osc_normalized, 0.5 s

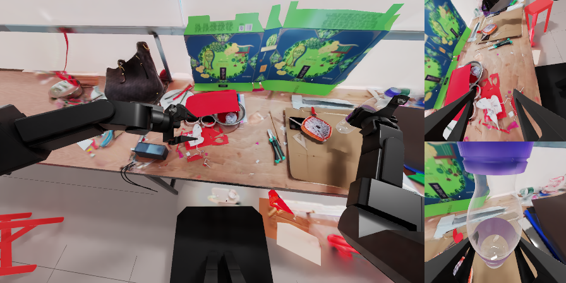R 592 -589 134, 83 -46 -33, -49 -87 -1, 60. L 478 95 204, 22 -79 -58, -94 -1 -34, 68. Base. Camera 216 28 566, 50 2 -86, 0 -100 -2

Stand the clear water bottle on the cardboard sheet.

[0.004, -0.001, -0.091, -0.002, -0.001, 0.001, 0.62, 0.000, 0.000, 0.000, 0.000, 0.000, 0.000, -0.35, 0.000, 0.000, 0.000]
